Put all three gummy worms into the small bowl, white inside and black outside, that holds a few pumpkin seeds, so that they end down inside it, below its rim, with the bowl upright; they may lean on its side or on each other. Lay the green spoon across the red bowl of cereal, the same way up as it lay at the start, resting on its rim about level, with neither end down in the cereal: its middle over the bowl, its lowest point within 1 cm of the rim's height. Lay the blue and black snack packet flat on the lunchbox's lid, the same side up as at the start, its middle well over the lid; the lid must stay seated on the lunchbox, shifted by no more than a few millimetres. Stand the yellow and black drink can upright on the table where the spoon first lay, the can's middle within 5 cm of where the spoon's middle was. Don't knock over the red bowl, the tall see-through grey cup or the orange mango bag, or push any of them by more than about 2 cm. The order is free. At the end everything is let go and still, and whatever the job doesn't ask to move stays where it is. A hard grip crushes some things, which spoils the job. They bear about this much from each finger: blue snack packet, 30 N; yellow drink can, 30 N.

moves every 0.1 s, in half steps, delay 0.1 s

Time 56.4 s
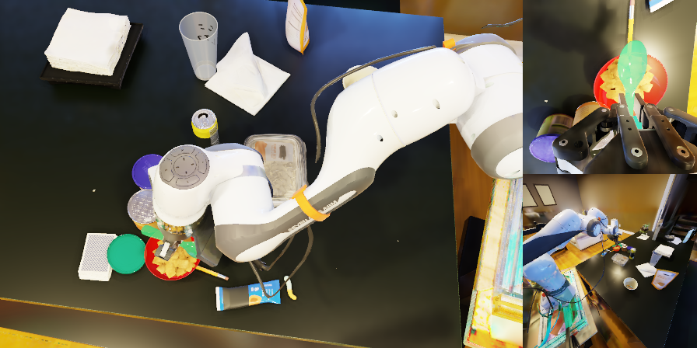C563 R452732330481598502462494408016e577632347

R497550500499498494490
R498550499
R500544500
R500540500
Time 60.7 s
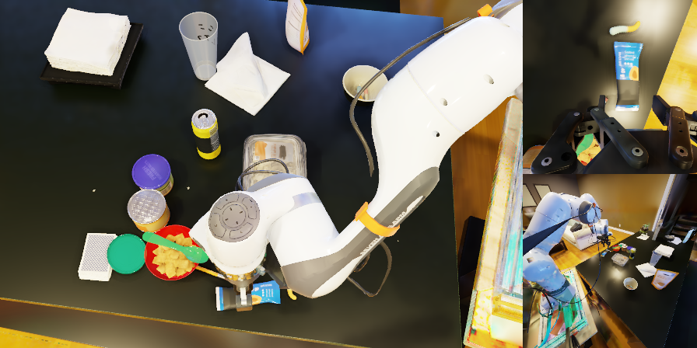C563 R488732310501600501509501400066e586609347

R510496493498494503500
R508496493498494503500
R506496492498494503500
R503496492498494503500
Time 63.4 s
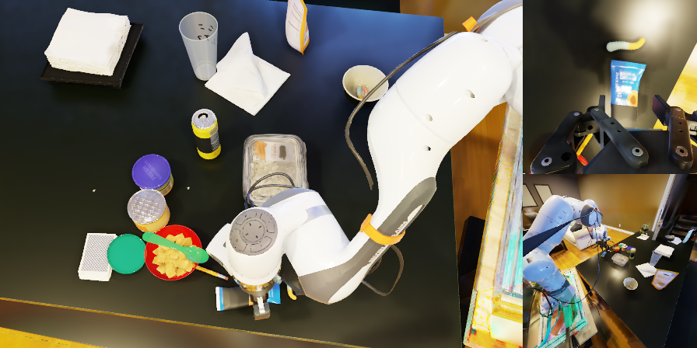C563 R495745308501600499516499401066e584613347

R478536499
R478532499
R478530499
R478530499
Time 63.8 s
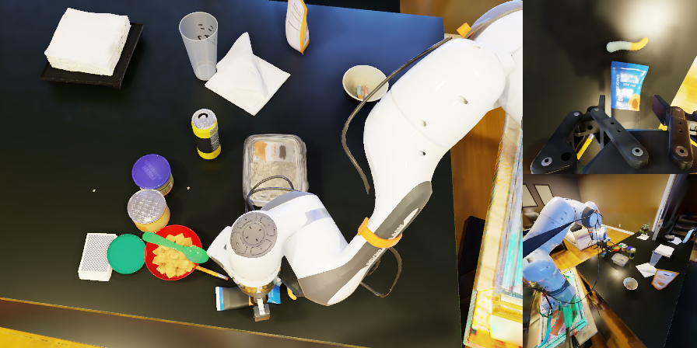C563 R495748308501600499517499401066e583615347

R480532497
R480530497
R480524497
R478520499
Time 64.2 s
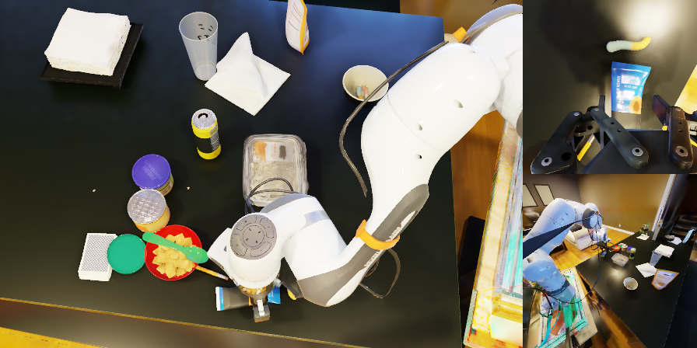C563 R495751308501600499517499401066e582616347

R480516500503504502500
R480514500503504502500
R481514498
R484514498
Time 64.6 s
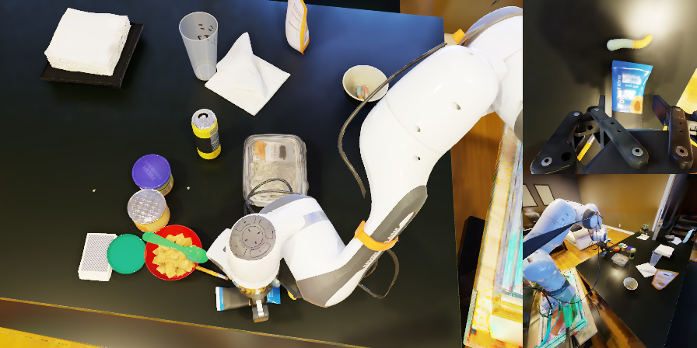C563 R494751308501600499517499401066e582617347

R490512497
R494508498
hold
hold
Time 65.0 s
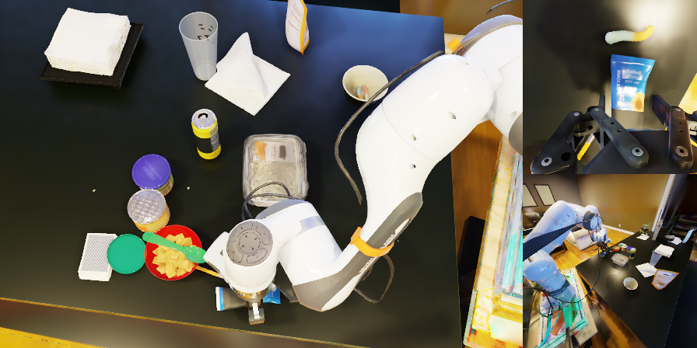C563 R492753307500600500515500401066e581620345

R502496504
R503494502
R506496502
R506496502
R506496502
R506496502
R506496502
R506496502
R506496502501500498482
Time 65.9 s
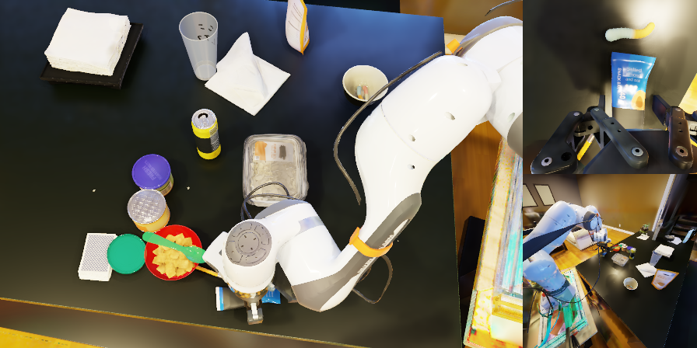C563 R491753307500600500515500401066e581620345

R506496502501500498482
R506496502501500498486
R504496501501500498495
R504496501
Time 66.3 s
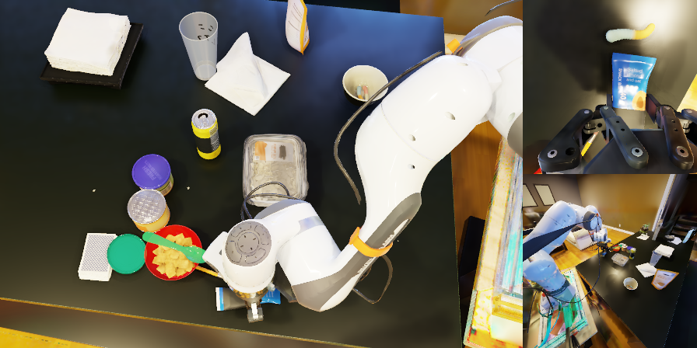C563 R492753308500600500515500401048e581620345

R503498500
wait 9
R500482500
R500464500
R500438503500512500500
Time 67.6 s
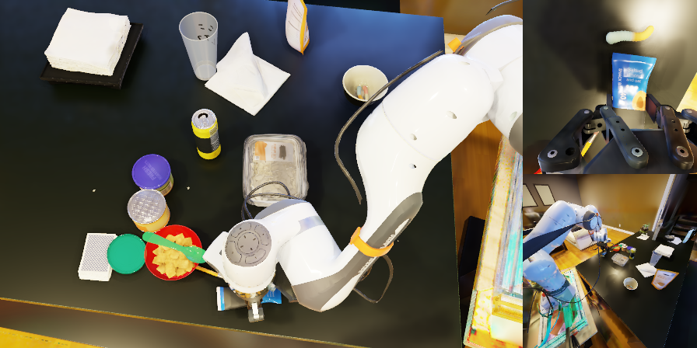C563 R492752308501600501515501401049e581619345

R504418505498522499500
R506420512498530499500
R511428516497532498500
R513456513497524498500
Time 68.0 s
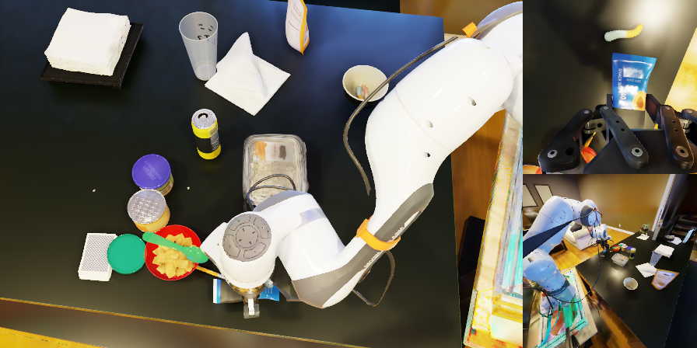C563 R491742308499600502506502400049e584613345

R512480507494514498500
R512496501494508498500
R508504499494504498500
R505504496494504498500
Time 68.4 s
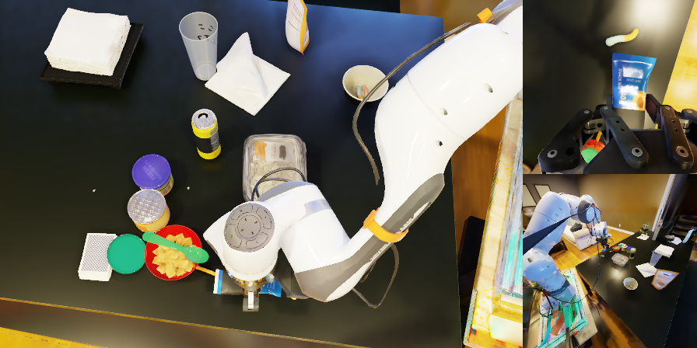C563 R492737310500600503499503400049e586609346

R501502496494502498500
R498500496
R497500498
R497500498
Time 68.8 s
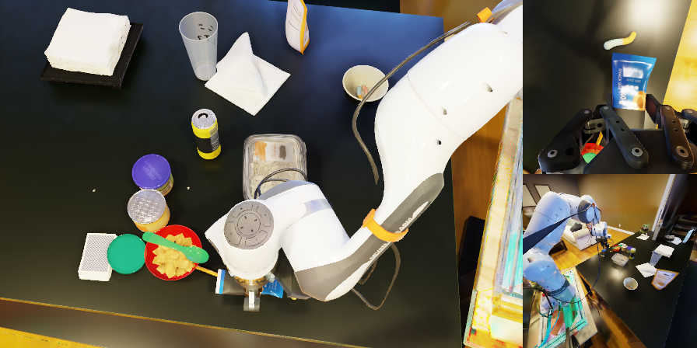C563 R493738310501600501497501400049e586609346

R497500498
R497500498
R496500499
R496500499
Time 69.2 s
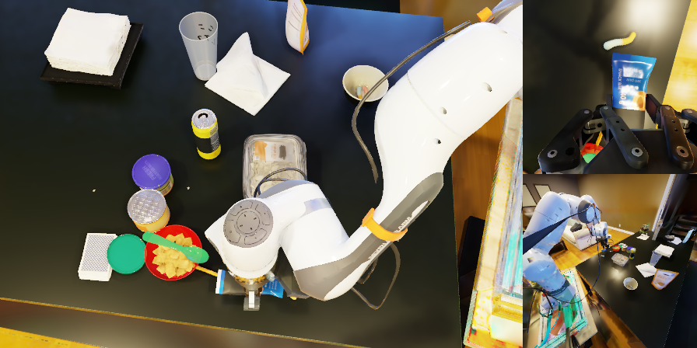C563 R493738310501600501497501400049e586609346

R496500499
hold
hold
hold
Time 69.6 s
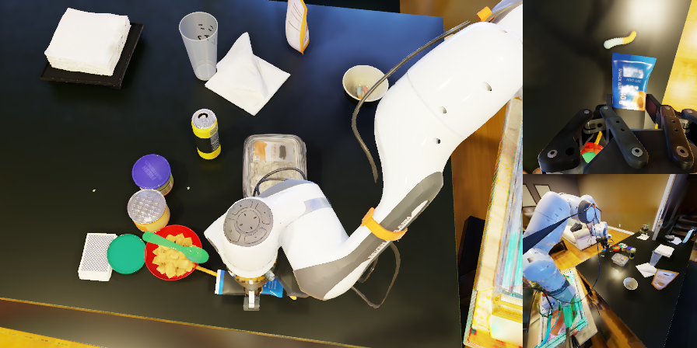C563 R493738310501600500498500400049e586609346

R500484510500512500500
R501468521500524500500
R506452545502538501500
R514442567503550500500
R525444585504556498500
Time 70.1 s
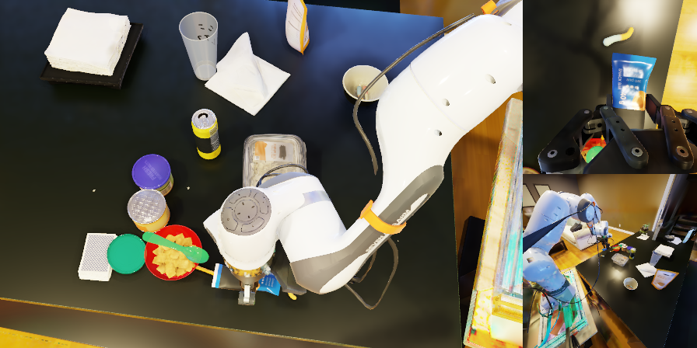C563 R491734312500600498488498401049e587607348

R535450595504560498500
R535466572505546496500
R537474574505546496500
R535480575504550498500
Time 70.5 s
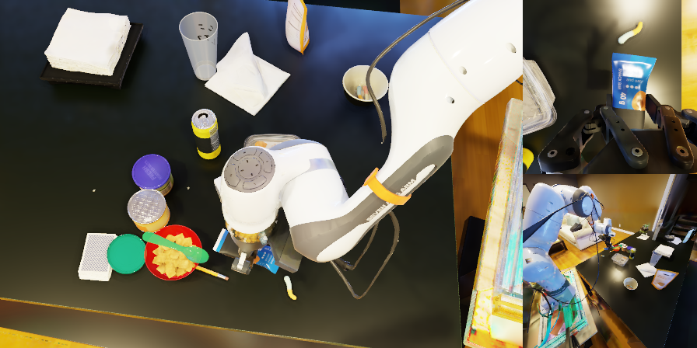C563 R492727324500600498465498406049e591601351

R530486559504540498500
R530488569504544498500
R530488576503548500500
R525490560503540500500
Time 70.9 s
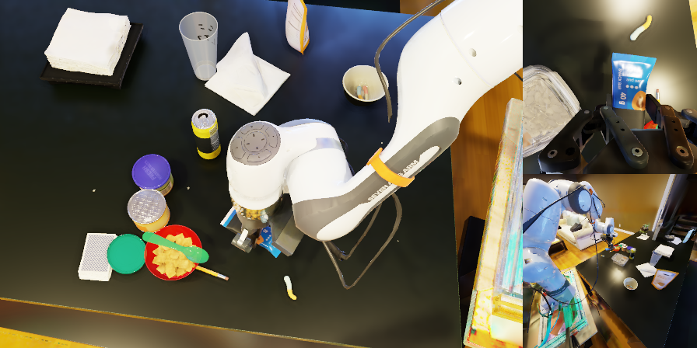C563 R495725334501600498447499415049e594597353

R527490569504544501500
R527490576503550500500
R525494560503540500500
R526494568503544500500
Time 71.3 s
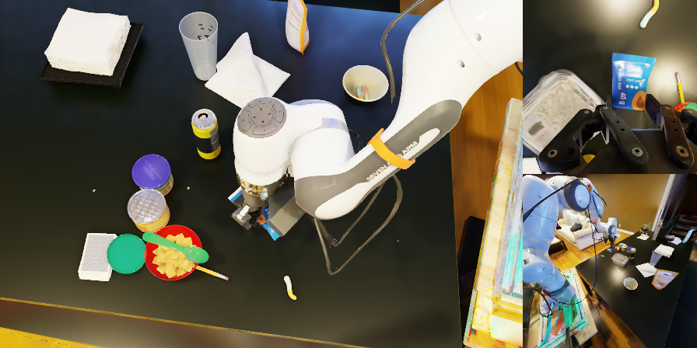C563 R497724344501600499432499427049e596595355

R527494574503548500500
R522494557503540500500
R524494567503544500500
R525496572503548500500
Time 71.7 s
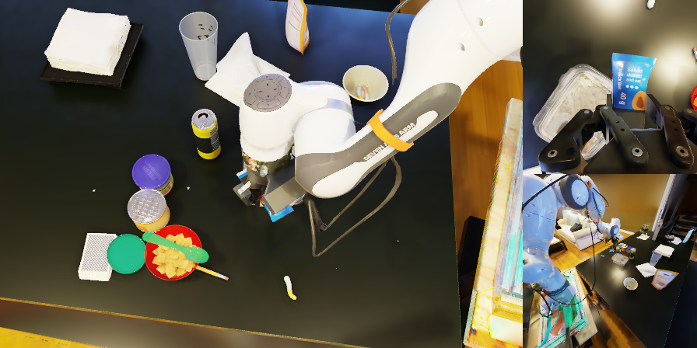C563 R499724354501600498419500441049e598593358

R522498557503540500500
R523500566503544500500
R525502570503548500500
R521502554503540500500
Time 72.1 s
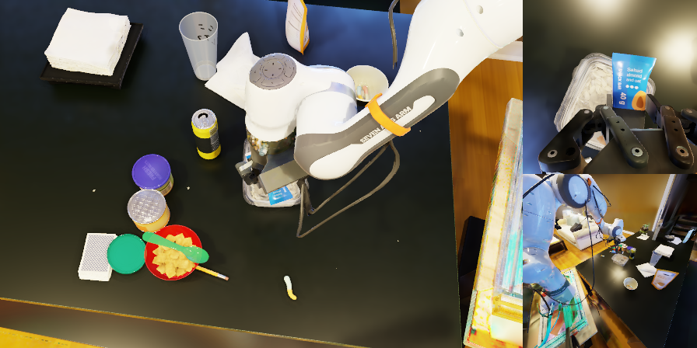C563 R501724364501600499409500458049e599592360

R521512554503540500500
R519518547503538500500
R518522542503538500500
R514518528503528500500
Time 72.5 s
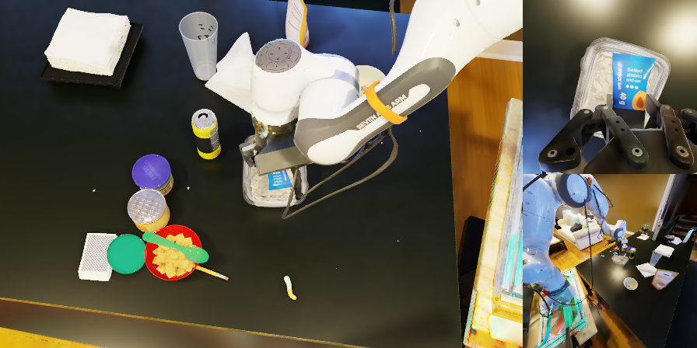C563 R503725372501600499403500474049e600592361

R508524516502520501500
R504530505500512500500
R502534501500510500500
R502536501501510498500
